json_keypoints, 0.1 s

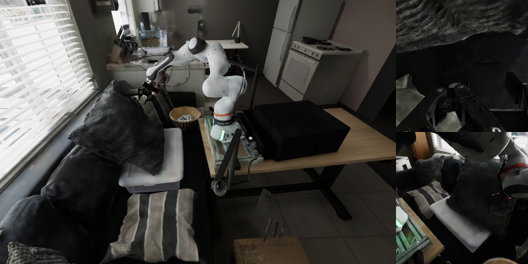R 576 -463 372, 54 17 -83, 84 2 55, 51. Camera 253 974 1078, -8 -80 -59, -99 10 0
{"arm": {"points": [511.8, -483.6, 471.7, 546.5, -463.8, 353.2, 605.7, -462.5, 391.8]}}

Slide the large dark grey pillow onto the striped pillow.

{"arm": {"points": [517.3, -483.4, 463.3, 551.0, -463.7, 344.3, 611.1, -462.4, 383.0]}}
